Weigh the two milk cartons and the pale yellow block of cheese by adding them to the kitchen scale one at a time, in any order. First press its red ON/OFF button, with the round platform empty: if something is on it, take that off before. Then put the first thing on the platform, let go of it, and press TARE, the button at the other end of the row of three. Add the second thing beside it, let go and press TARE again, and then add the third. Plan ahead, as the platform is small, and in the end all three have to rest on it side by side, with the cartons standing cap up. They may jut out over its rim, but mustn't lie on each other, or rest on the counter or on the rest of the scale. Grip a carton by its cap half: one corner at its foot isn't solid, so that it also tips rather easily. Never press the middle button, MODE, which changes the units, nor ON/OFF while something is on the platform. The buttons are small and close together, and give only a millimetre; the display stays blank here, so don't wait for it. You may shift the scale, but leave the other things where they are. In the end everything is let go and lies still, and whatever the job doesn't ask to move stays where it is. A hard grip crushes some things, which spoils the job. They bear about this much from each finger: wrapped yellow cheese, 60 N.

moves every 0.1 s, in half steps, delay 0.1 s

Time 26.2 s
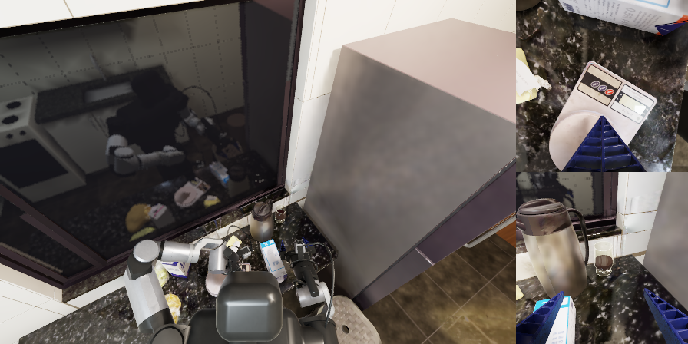C548 R540769378483524595598499518104e566763249 L473792346523596514553500415000e402692325

L507512493
L498502502
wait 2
L502516500
L504532501
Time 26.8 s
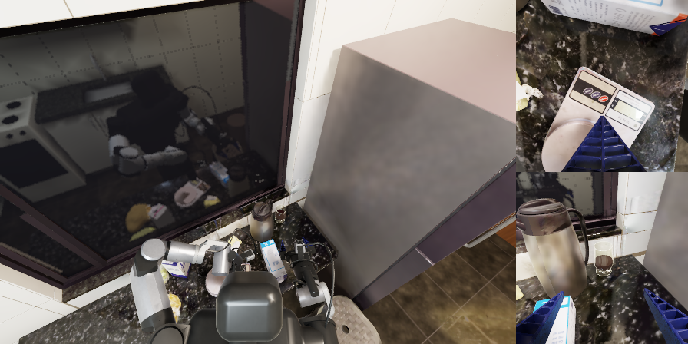C548 R540769378483524595598499518104e566763249 L476795345523596514551500414000e406695327

L510554500
L514568501
L509554498
L500534498
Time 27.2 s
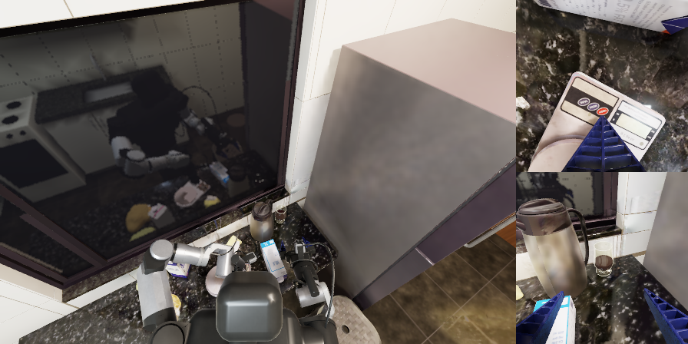C548 R540769378483524595598499518104e566763249 L478805346523596514551500414000e409701328

L500518500
L500512498
L500506498e496516497
L500506498e496516497
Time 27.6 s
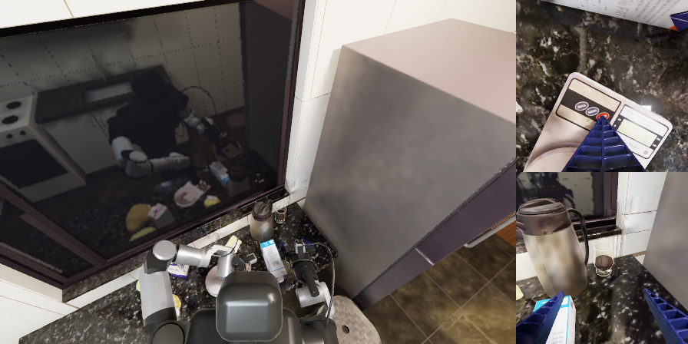C548 R540769378483524595598499518104e566763249 L478808346523596514551500414000e410704329

L499506496
L497506495
L497506495
L497506495
L497506495
L497506495
L497506495
L497506495
L497506495
L497506495
L497506495
L495488495
L493470494
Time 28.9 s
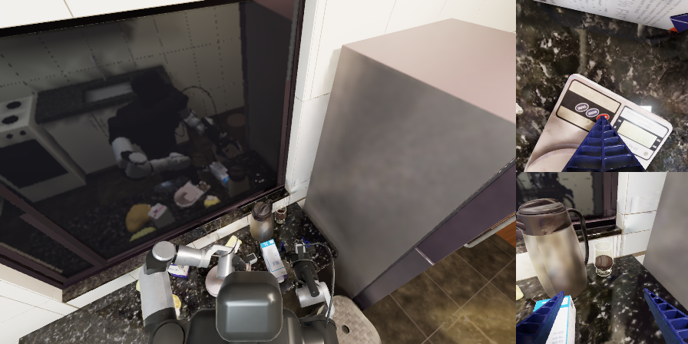C548 R540769378483524595598499518104e566763249 L478808345523596513552500414000e409704328

L485454523506494501518
L479452551512486500518
L473464564516480501532
L473474564516480501521
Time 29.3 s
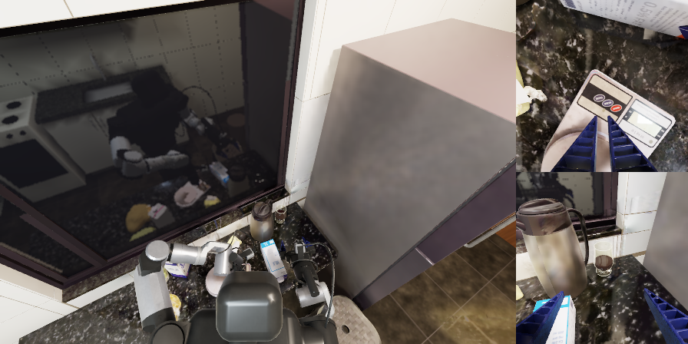C548 R540769378483524595598499518104e566763249 L473800353520595522559506420025e406700327

L473480564514482501530
L471478570516480501521
L471478570516478503531
L472478568514480501521
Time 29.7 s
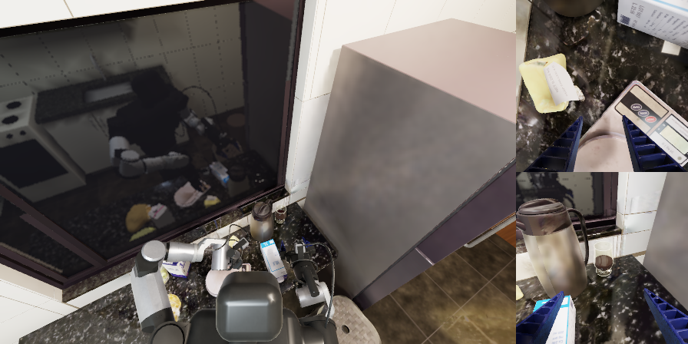C548 R540769378483524595598499518104e566763249 L467796366515593534570515430063e404698326

L474480568516480501530e496506499
L472480568516480501520
L480486549510484500521
L486488538508488500511
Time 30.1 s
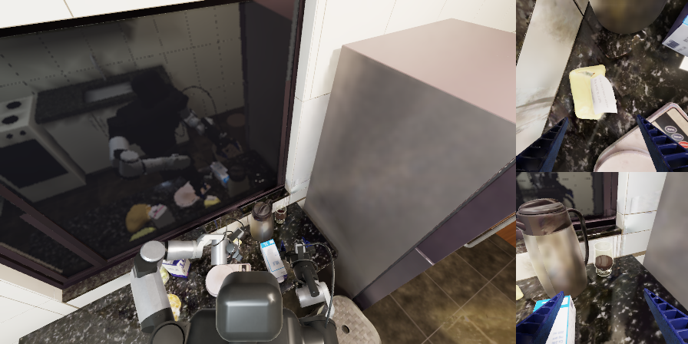C548 R540769378483524595598499518104e566763249 L462793379509589545579521442097e404699326

L494494519504496501506
L501498506
hold
L504498501
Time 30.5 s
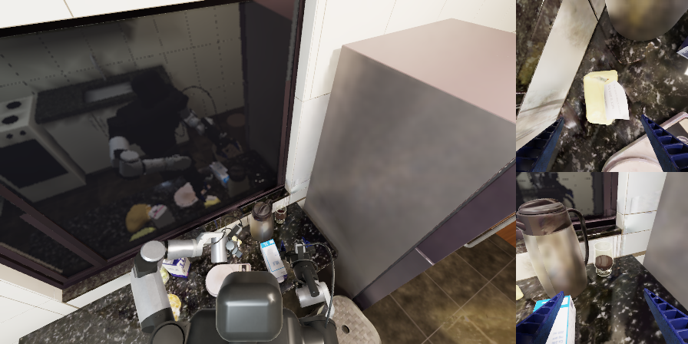C548 R540769378483524595598499518104e566763249 L460792382507588546580523444102e404699326

hold
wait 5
L501514506500498500500
L501528513500496500500
L501552523500496500493
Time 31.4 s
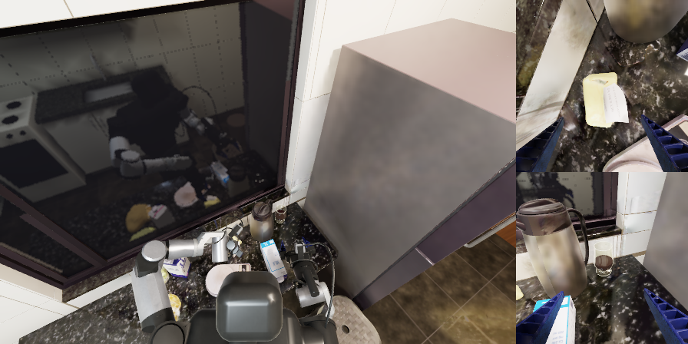C548 R540769378483524595598499518104e566763249 L461793383507588547580523444102e405700327

L500568531500496500493
L496566530500496502492
L496558528
L498540520
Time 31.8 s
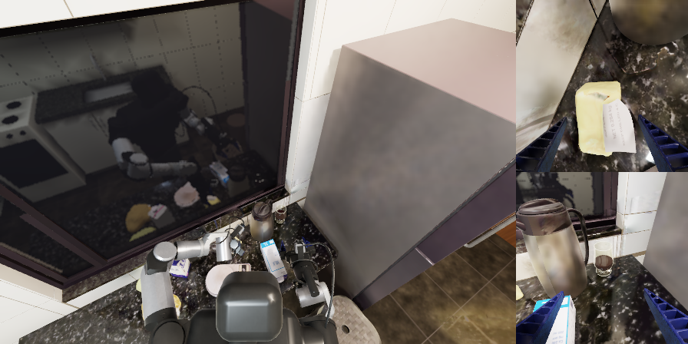C548 R540769378483524595598499518104e566763249 L463805388507588547581522446094e411707329

L496528511
L494512507500500500460
L496506501500500500460
L496504499500500500460
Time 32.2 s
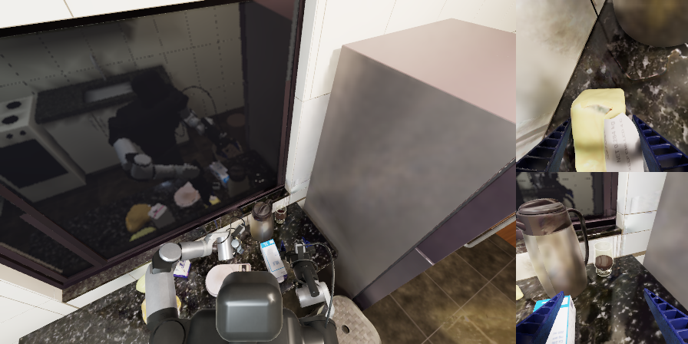C548 R540769378483524595598499518104e566763249 L463809391507588547581522446064e413711329

L494504499500500500476
L494504499500500500477
L494504499500500502478
L494502499
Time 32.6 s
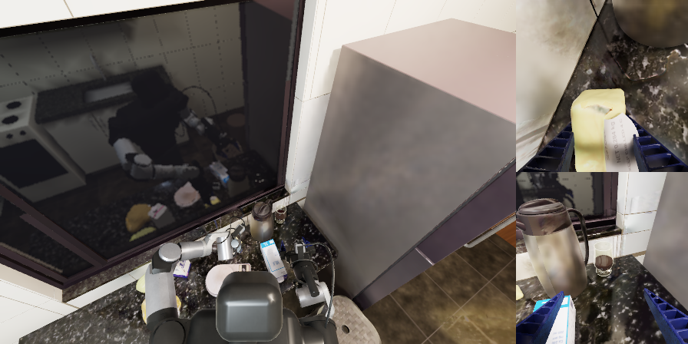C548 R540769378483524595598499518104e566763249 L462809391507588547581523446062e412710329

L494502499
L496502497
L496502497
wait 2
L498484500
L498466500
L494446480500514498490
L492436462503530496490
L482452439503540496490
